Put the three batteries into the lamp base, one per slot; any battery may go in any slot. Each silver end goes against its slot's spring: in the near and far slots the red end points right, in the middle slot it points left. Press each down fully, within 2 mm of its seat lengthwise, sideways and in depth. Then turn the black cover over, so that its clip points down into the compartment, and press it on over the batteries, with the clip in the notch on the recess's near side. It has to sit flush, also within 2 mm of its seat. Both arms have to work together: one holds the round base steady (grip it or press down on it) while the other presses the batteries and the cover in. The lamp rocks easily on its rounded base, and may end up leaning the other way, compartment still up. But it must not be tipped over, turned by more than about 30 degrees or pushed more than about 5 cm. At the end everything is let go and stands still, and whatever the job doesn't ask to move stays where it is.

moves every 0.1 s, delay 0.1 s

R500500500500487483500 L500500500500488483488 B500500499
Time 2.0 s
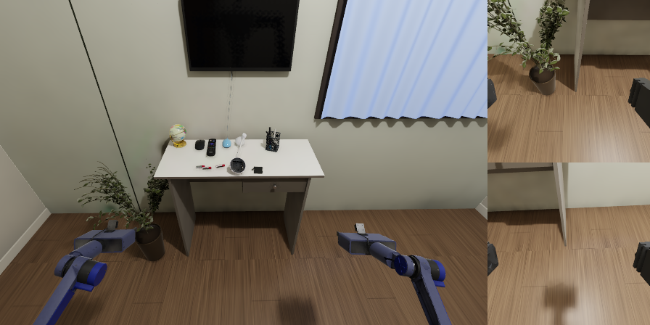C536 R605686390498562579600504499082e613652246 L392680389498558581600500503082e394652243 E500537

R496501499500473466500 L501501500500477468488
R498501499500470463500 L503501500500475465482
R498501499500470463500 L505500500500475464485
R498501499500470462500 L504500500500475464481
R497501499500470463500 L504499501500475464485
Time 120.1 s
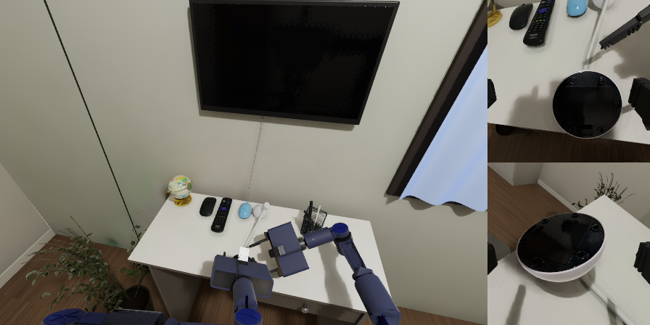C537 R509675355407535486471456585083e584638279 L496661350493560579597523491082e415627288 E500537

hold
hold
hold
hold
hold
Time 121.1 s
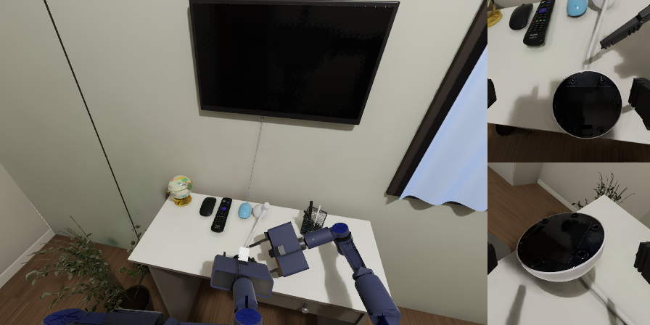C537 R509675355407535486471456585083e584638279 L496661350493560579597523492082e415627288 E500537

done
